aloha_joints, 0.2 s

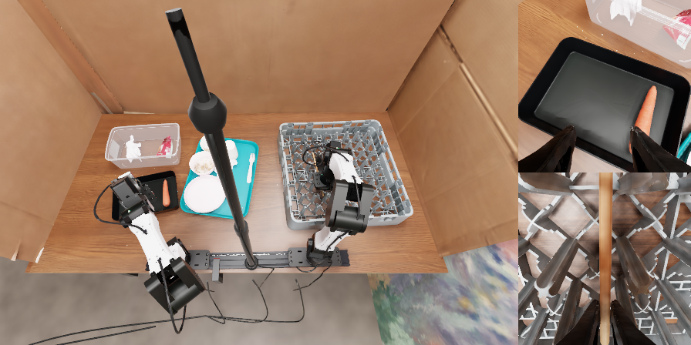R joints -11 93 61 -61 2 -13, 264 -310 92, -1 -3 -100, 2 -100 3, 6. L joints 38 48 34 -31 1 1, 218 407 175, 57 41 -71, 58 -81 0, 42. Camera -158 -20 1018, 48 -3 -88, -3 -100 1
[0.658, 0.843, 0.590, -0.536, 0.010, 0.009, 0.45, -0.191, 1.621, 1.068, -1.065, 0.026, -0.219, 0.07]

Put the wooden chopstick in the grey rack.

[0.658, 0.843, 0.590, -0.536, 0.010, 0.009, 0.45, -0.195, 1.670, 0.974, -0.964, -0.003, -0.233, 0.00]
